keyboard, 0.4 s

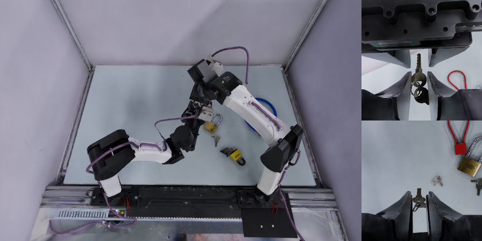R 61 708 525, -11 76 64, 93 30 -20, 23. L 51 727 505, 22 -16 96, 92 35 -16, 20. Camera 966, 0 86 51, 100 0 0

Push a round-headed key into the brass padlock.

R> d6 r16 s14 L> a1 x20
